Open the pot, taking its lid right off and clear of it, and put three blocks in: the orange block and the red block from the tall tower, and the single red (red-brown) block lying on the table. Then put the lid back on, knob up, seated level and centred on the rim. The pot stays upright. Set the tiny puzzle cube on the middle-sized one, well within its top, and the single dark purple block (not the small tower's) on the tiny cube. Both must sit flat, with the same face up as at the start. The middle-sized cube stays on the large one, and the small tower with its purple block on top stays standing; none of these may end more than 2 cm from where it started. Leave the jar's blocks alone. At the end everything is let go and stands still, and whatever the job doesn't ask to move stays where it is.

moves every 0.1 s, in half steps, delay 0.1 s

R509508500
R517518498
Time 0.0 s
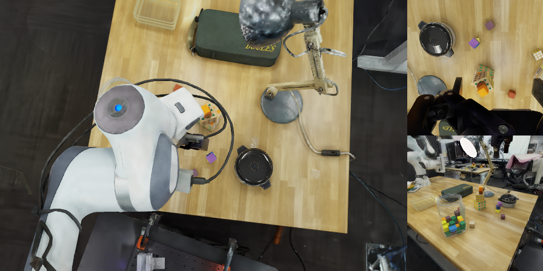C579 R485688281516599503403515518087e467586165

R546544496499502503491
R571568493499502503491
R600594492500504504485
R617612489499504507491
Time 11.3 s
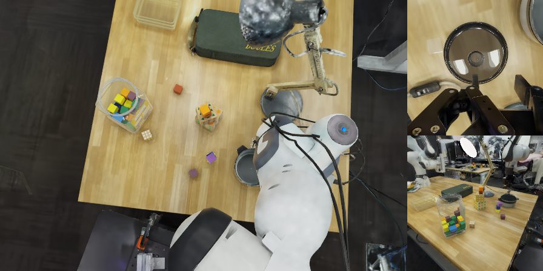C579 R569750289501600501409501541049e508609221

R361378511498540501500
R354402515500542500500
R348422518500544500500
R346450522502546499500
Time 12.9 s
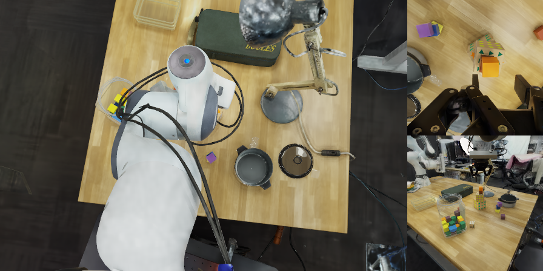C579 R498726315508600505455499589049e478595214

R500512496
R499506498
R497504499
hold
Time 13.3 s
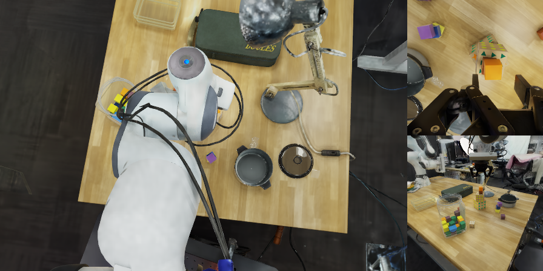C579 R498727315508600504455500589049e478596215

hold
hold
hold
hold
R504500498
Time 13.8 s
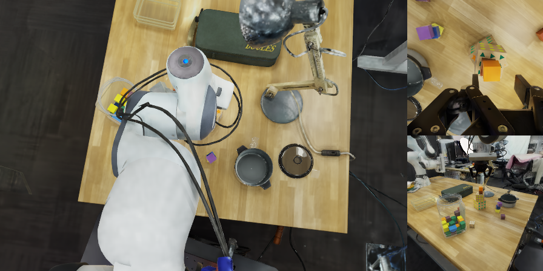C579 R498727315508600504455500589049e478596215

R504498498
hold
hold
hold
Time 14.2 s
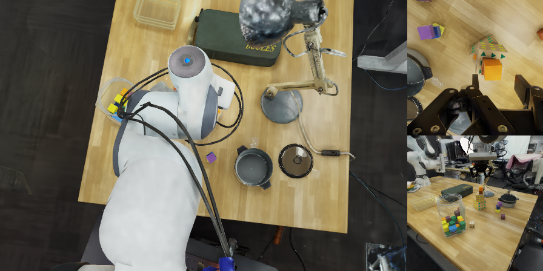C579 R499727315508600504456500590049e478596216

hold
R501512502500496500500
R503524505500492500500
R504540507500490500500
R507552512501490502500
R508552514503492501500
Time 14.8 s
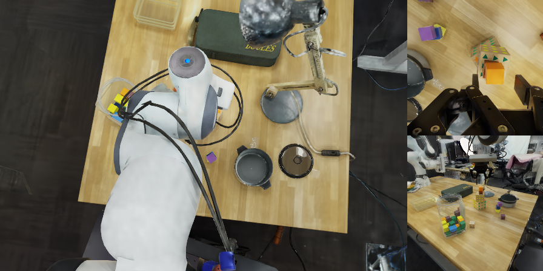C579 R498730314508600502454502589049e478597217

R506548515504494500500
R503536514505496502500
R503524514505496502500
R502514512505496502500
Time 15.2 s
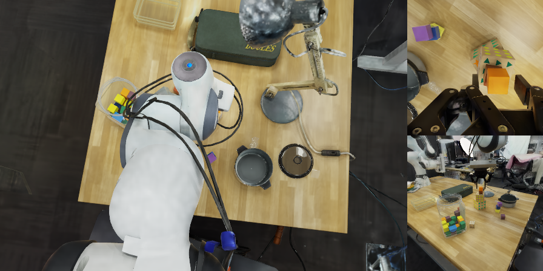C579 R499737315508600501453503588049e479600221

R502506512505496502500
R501502511505496502460
R500500509505496502460
R500500509505498502460
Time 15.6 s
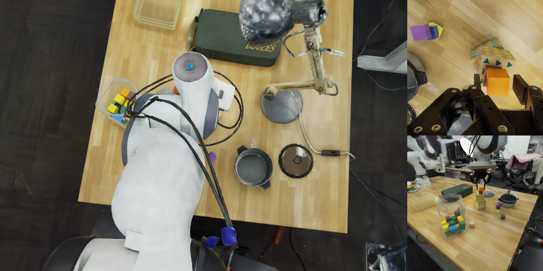C579 R499738315508600502452502588035e479601222

R500500509505498502464
R498502505504498500474
R499502503503498501474
R496486488499500503474
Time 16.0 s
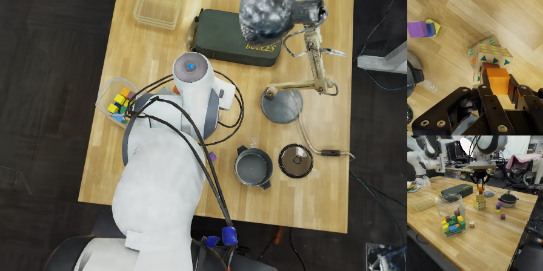C579 R500738317508600504451501587025e479601222

R492468477496500502490
R495452473
R496436468
R518448449496494500490
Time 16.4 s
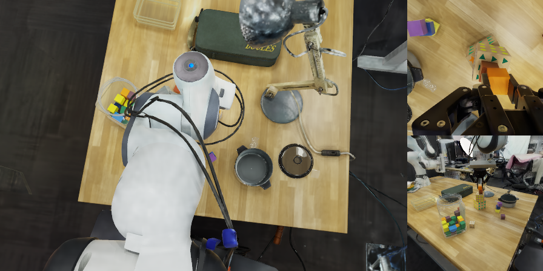C579 R500735317508600504451500587025e480600221

R541466433496490500490
R576496405494480501490
R599516388496474500490
R613532385498464501490
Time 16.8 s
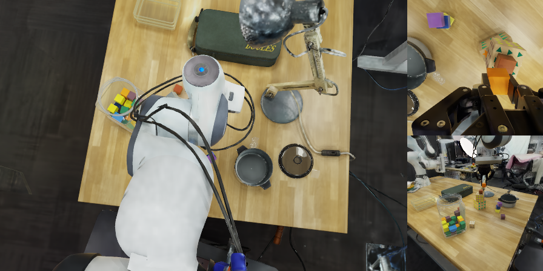C579 R509734309507600503443502582025e482597216

R615540384501458502490
R612544387502456504490
R609546394503456501490
R602550407503460501490
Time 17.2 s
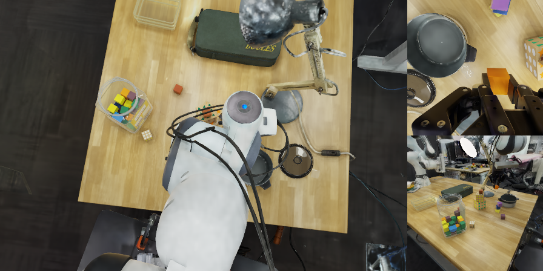C579 R529741293506600504427501568025e490597214

R592554418504464500490
R566556442503474501490
R544556460503482501490
R517546482501490502490
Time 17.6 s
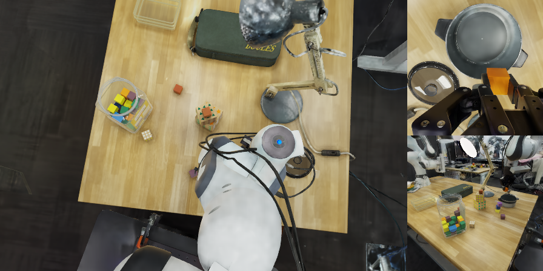C579 R542749282505600506418501557025e497599214

R500534496503494501490
R495518503
R494506506
R497500504
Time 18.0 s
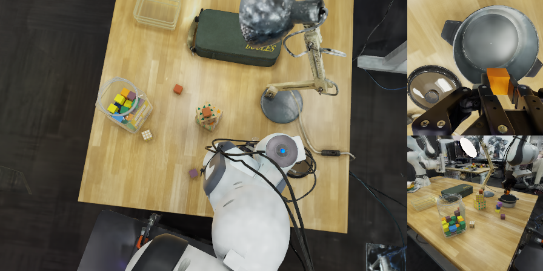C579 R543754281505600507416500554025e500601216

R499496503
hold
hold
hold
hold
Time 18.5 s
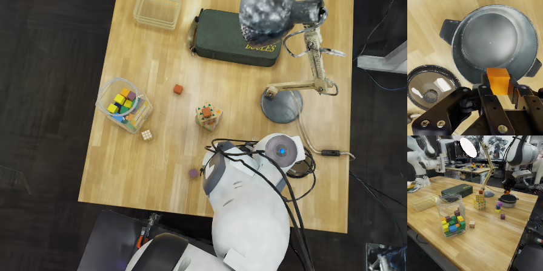C579 R543754281505600507416500554025e500602217

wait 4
R499512498
R496528497
R495554496
R497580495
R497590495
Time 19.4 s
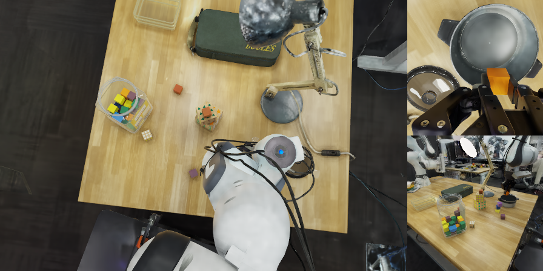C579 R543758281505600508416500554025e502604219

R501592497
R504576503
R506562506
R505548509
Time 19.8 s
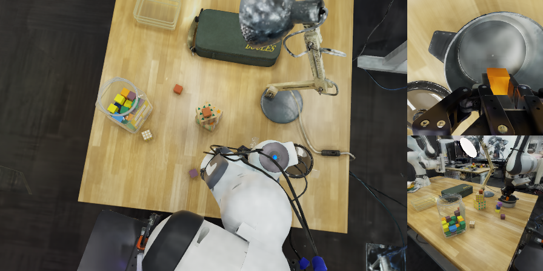C579 R542768279505600508416500554025e506610224

R504538507
R504526507
R503520505
R502514504
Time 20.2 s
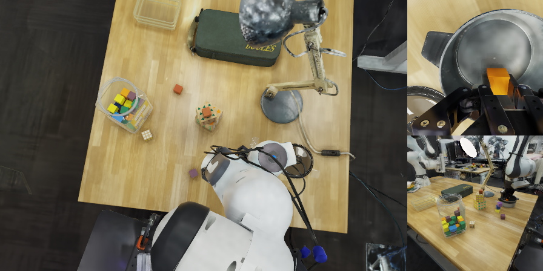C579 R543772280505600508416500554025e507613226

R501512502
R501512502
R501512502
R501512502
R501508502
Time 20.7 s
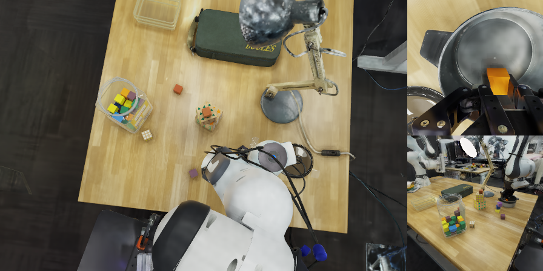C579 R543772280505600508416500554025e507613227

R501506502
R500502500
hold
hold
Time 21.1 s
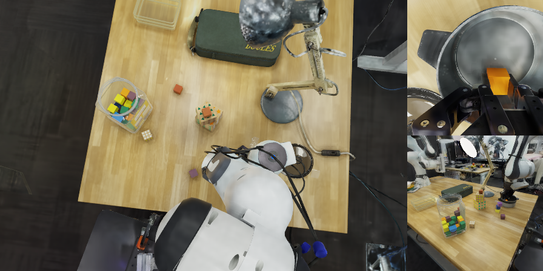C579 R543773281504600508416500554025e508614227

hold
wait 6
R499496498498500501514
R499496498498500501508
R499496498498500501508
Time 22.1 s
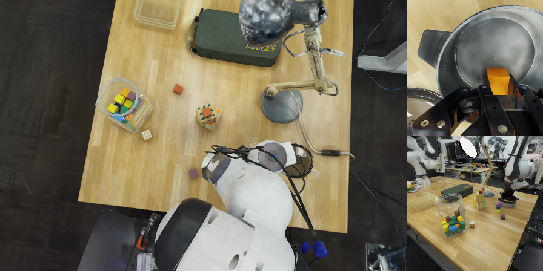C579 R543773281505600508416500554032e508614227

hold
hold
hold
R495480491
R490466481495500503500
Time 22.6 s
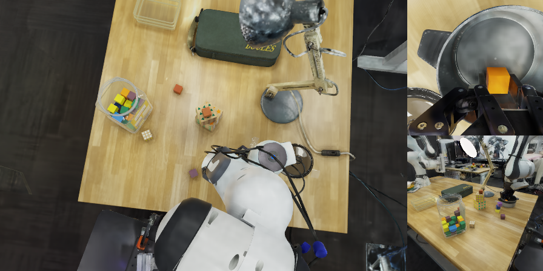C579 R543773281504600507416500554033e507613226

R487434480
R488406477
R477382487497506499500
R466370496497512499500
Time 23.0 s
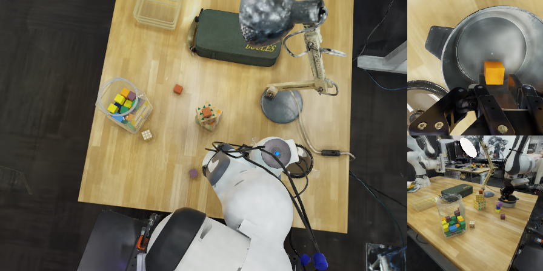C579 R543764281503600506416499554033e503607222

R440366514497524499509
R420368532497534499509
R401386549499544498511
R394404560498550496505
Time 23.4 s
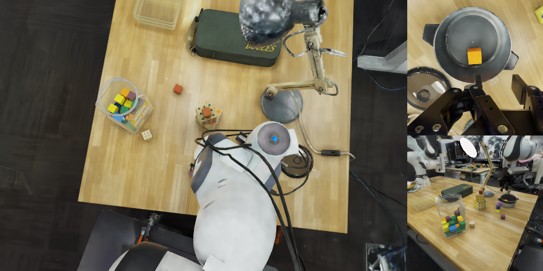C579 R533744288503600506424499565044e493598214

R390436570498554496507
R391462581497556495500
R400472593497554495500
R405474599497550495500
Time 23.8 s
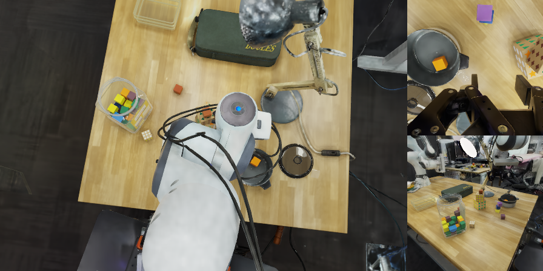C579 R514734299504600505443498582051e484594211

R422474592497542495500
R439478585496534493500
R465502562496524493500
R484524547498518492500
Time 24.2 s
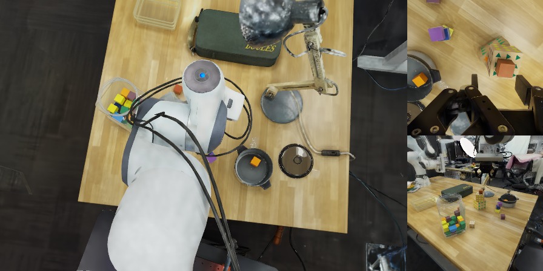C579 R500728312505600504458498591051e479595214

R502538529498512492500
R511542517496508493500
R514534513499504494500
R514524513499504494500
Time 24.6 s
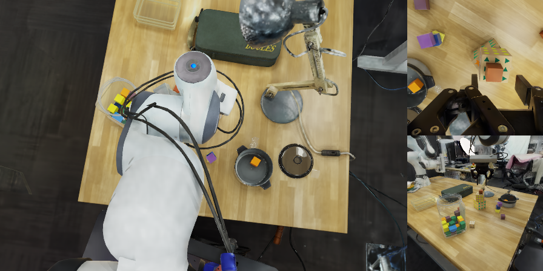C579 R499731313505600503461499592051e478597217

R512518514501504493500
R510514515501504493500
R509514513501502493500
R509514513501502493500
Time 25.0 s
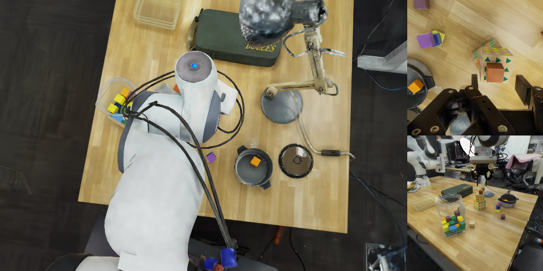C579 R499732314506600503461500592051e478598218

R508514511
R505510509
R503506505
hold
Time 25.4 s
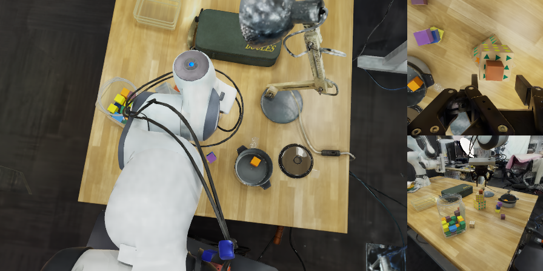C579 R500734315508600502462501593051e478599219

hold
hold
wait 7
R501510502501506502500
R501520506501510502500
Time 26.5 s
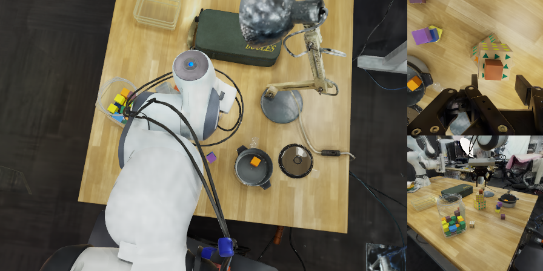C579 R500734315508600503463501593051e478599220

R501538506501512502500
R504554507500510500500
R504558507498508501500
R504556507
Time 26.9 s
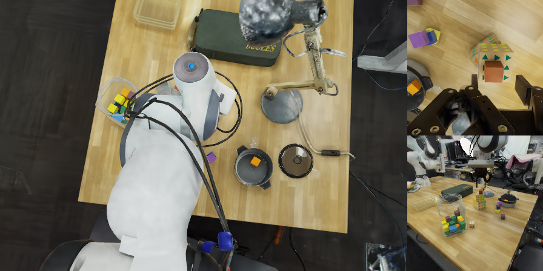C579 R501738315509600503467500594051e478600222

R503544510
R502534512
R502522512
R501516511
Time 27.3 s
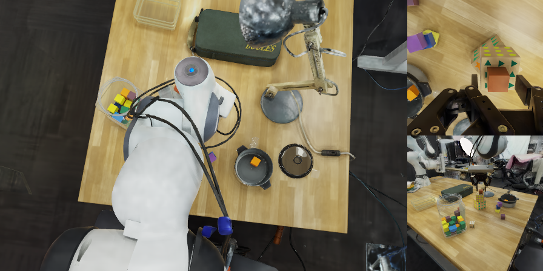C579 R501743315509600502467501594051e478603225

R501512511501502502460
R500510509501502502460
R502510508501502502460
R501510506501502502462
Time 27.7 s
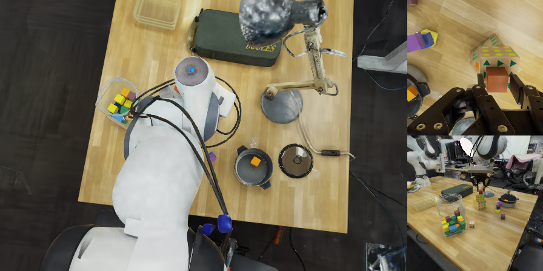C579 R501743316509600502467501594027e478603225

R501510506501502502472
R500510504499502503474
R497494495497502504474
R495478482495500503474
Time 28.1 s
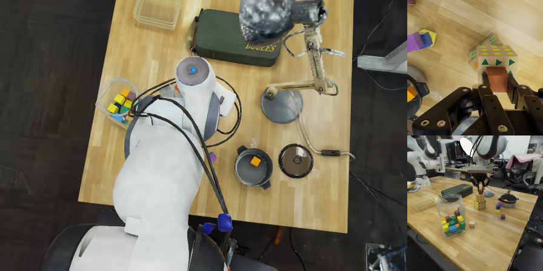C579 R501743316508600503468500595025e478603226

R495460478
R494442476494496501490
R510442456496490500490
R528450437496484500490
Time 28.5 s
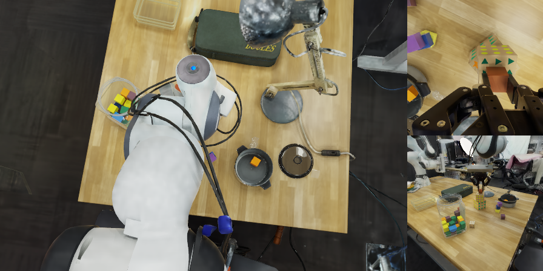C579 R501740316508600502468500595025e479602224

R556472402496470500490
R577492372496458502490
R591506358498444501490
R594512354501436502490
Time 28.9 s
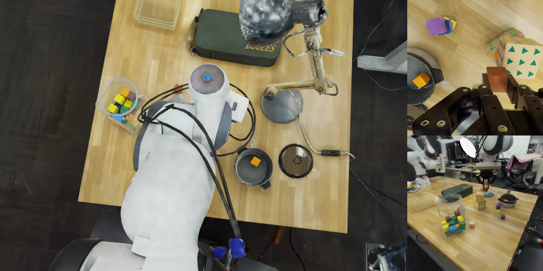C579 R512741305508600502453502588025e482599219

R589518357501430502490
R582520365504430503490
R571522378504438503490
R565524388504446503490
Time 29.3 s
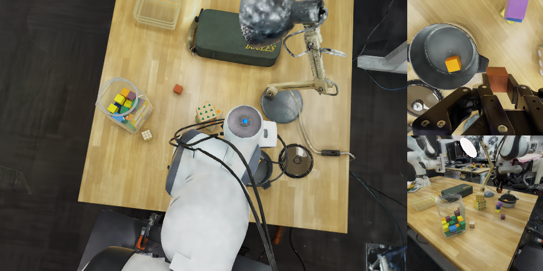C579 R529747286506600504428502569025e490597215

R541524416504460503490
R524526439505470502490
R504522469504480500490
R491520484503486501490
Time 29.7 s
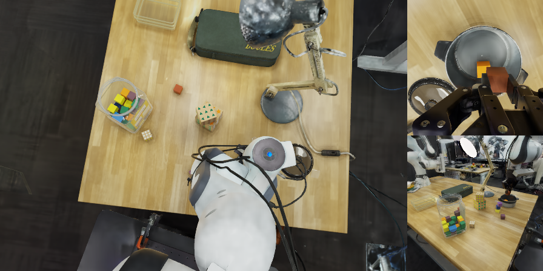C579 R537752276505600506418501557025e496598213

R486510491503490501490
R486502496503492501490
R490494494
R492490493
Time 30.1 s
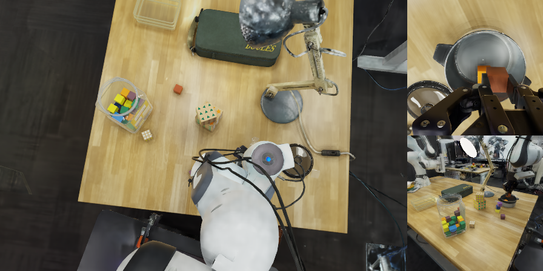C579 R536755276505600506417500556025e497599215

R493490492
R493490492
R493490492
R493490492
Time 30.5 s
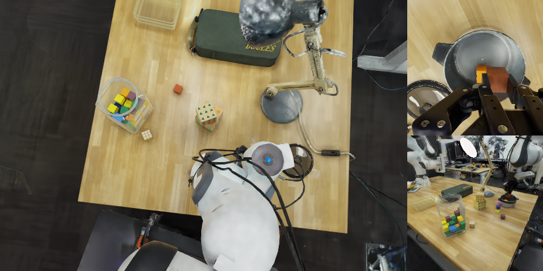C579 R536755276505600507416500554025e498599214

R494488494
R495488496
R498490496
R499494498
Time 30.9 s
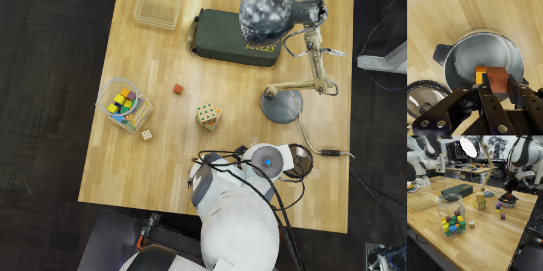C579 R536754275505600508415500553025e497599213

hold
hold
hold
hold
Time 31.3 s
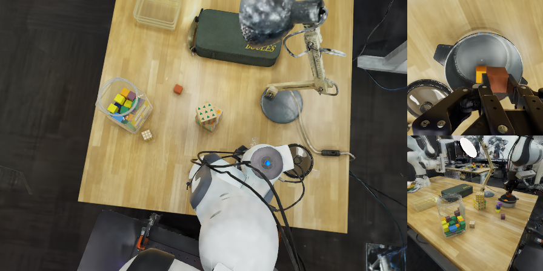C579 R535753275505600508416500553025e497599213

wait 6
R500516500
R500530500
R500554500
R502572504
R505578509
R508578514
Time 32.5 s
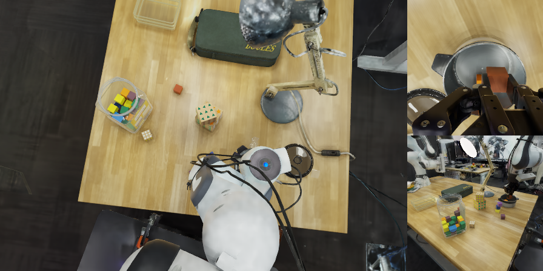C579 R534760273504600506416500554025e499601217

R509566518
R510554519
R510540519
R510530519
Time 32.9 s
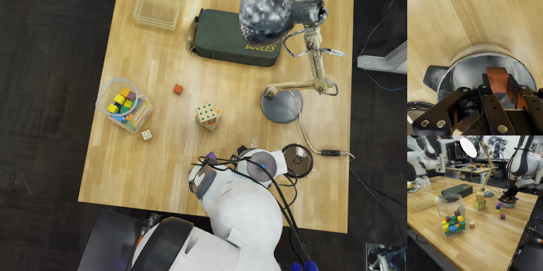C579 R534768273504600506416500554025e503606222

R509522518
R509514516
R507510517
R506508515
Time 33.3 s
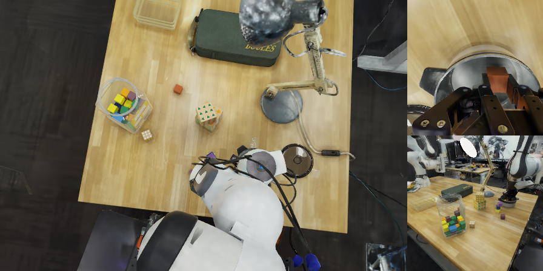C579 R534769273504600506416500554025e504608223

R506508515
R508508514
R507508512
R505508509
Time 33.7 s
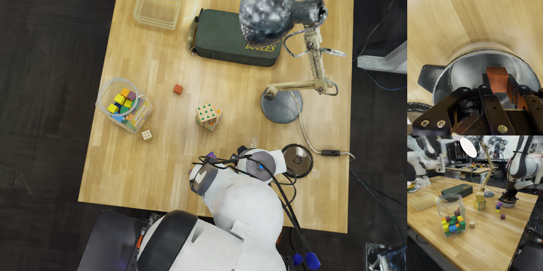C579 R535770274504600507416500554025e504609224

R502506504
hold
hold
hold
